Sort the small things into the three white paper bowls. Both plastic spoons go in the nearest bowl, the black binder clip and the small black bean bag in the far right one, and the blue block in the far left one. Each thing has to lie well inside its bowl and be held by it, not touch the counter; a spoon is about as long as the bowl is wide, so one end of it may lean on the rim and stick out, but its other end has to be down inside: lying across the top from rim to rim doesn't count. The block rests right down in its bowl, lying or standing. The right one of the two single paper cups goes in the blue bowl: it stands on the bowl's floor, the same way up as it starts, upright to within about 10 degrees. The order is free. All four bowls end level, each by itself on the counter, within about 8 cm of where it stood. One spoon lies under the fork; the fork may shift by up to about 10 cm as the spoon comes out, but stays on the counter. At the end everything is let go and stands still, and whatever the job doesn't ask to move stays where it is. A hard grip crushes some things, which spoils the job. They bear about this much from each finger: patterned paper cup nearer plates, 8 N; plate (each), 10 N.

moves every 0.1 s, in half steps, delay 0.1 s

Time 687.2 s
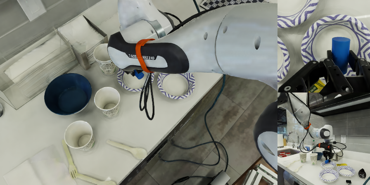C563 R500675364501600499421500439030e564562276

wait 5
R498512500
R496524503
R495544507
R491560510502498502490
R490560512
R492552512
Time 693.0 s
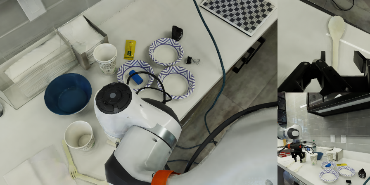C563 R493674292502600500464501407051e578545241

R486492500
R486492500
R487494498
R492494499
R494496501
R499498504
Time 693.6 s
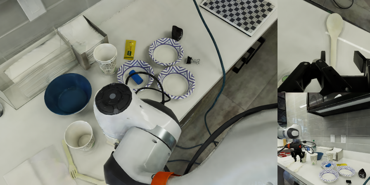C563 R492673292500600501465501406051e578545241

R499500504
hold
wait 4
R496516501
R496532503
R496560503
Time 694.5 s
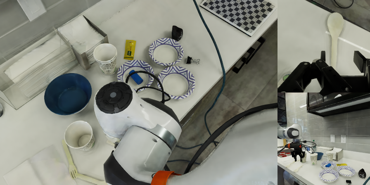C563 R491673292500600501465500406051e578546241

R497586505
R501592504
R505586503
R508564501
R510546498
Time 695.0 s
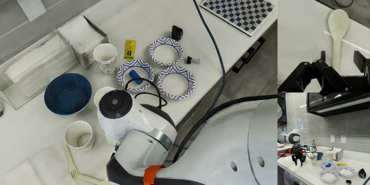C563 R490685292499600499466499406051e572548247

R510528500
R510516500
R511510502
R511510502
R511510502504502497460
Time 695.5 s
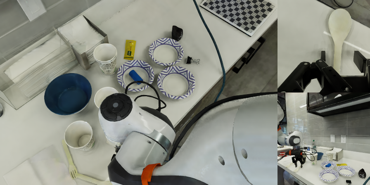C563 R490688292499600499466498406051e570549250

R511510502504502497460
R510508500502502498460
R506508501502502500462
R504504501500502500471
R502502502500500500480
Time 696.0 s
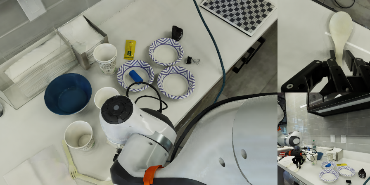C563 R491689292500600500465500406017e570549250

R500500500500500500488
R500500498500500500488
R500500498500500500488
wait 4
R502484500
R504466501
R509436507
R514406512
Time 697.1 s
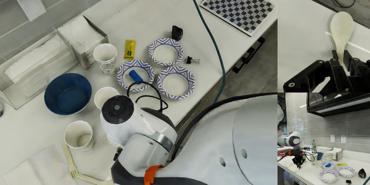C563 R492689293500600500465500406013e571548249

R516404509
R514414508
R510442500
R508464497
R505480495494496499490
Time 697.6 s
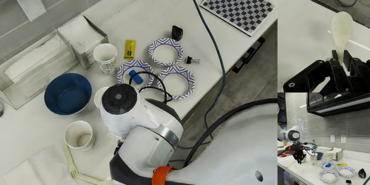C563 R493677295499600502463502407013e577546243

R503486495494496499490
R503486495494496499490
R503486495496498499490
R502486498
R500486502
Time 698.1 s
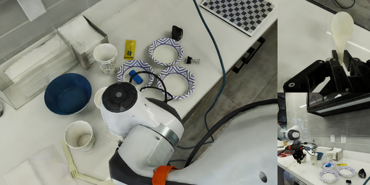C563 R494676294500600501464501407013e577546242

R500492502
R500496502
hold
hold
hold
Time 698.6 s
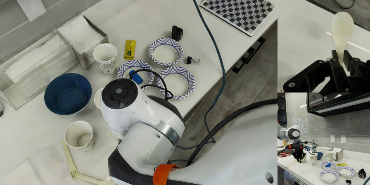C563 R494675295500600500465500407013e578545241

hold
hold
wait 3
R511502514500500502490
R523500530503502504490
R550498565504504510490
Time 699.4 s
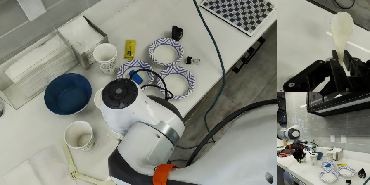C563 R494675295500600500464500407013e578545242

R573494595506506513490
R599492625511508518490
R614488643514510520490
R617488650514510524490
R613486653516510524490
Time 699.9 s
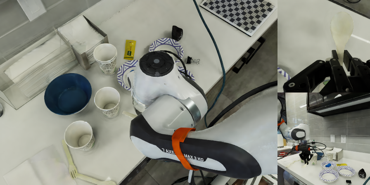C563 R508673316492600504459500409013e582545243

R604486659517510526490
R595488662517510526490
R584494668515510526490
R573502678514510522490
R556530659513508518490
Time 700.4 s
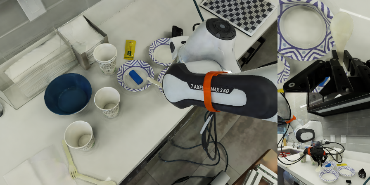C563 R529669345476596513452500412013e585546248

R541558635510506512490
R521580590507504507490
R507586556
R500572535
R498552523506500497490
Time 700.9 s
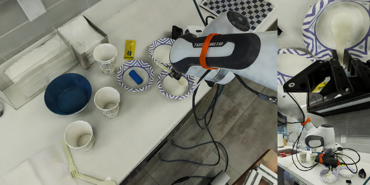C563 R535678362468593517449498414013e581550261

R501530518506500497490
R504516513506500497490
R506508513506500497514
R506506513506500497514
R506506513506500497514
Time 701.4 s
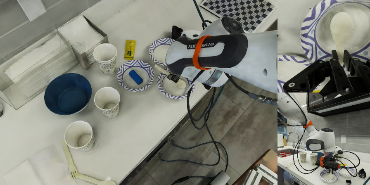C563 R535682362469594516449498414016e579551265

R506508513506500497506
R506508513506500497500
R506508513
R506508509
R505508505
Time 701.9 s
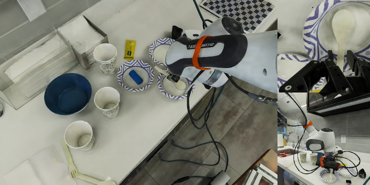C563 R535682364469593518449500414027e579552265

R503506504
hold
hold
hold
hold
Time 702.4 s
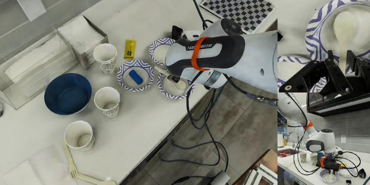C563 R536683364470593519449501414027e579552265

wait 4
R501482494
R502464489
R488438468498498498500
R474416446497498494500
R446428398494496491500
R424450355492496487500
R413476322489494486524
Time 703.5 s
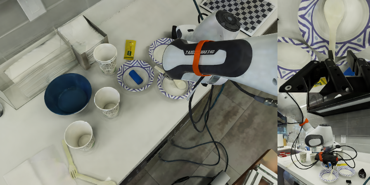C563 R529674360471594519452503413027e580549259

R409490311489494484524
R413496312491494481522
R418496319493496481513
R421496325493496481500
R424496328493496481500
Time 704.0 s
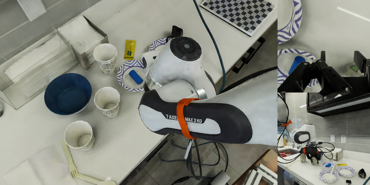C563 R506673329479597512458502409051e581546247

R425496332493496481500
R423496337492496479500
R422496343494494479500
R417494348494494479500
R412496355494496479500
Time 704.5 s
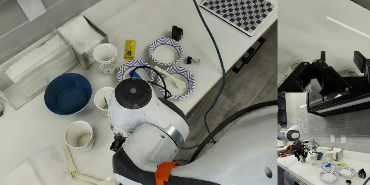C563 R486673296487599505464500407051e578546242

R409500359494496479500
R416506378495496481500
R424508397495498483500
R448508434497500484500
R465508461500502486500
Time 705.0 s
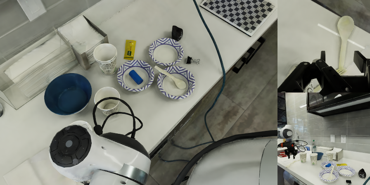C563 R469672269495600500470498405051e571547241

R486506488502504489500
R498504502503504491500
R508502509503504491500
R512500508505504491500
R512498510505504493500
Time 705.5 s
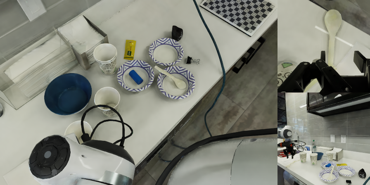C563 R465673264497600498471497404051e567549243

R512498510505504493500
R509498507503504495500
R507500505
R505500503
hold
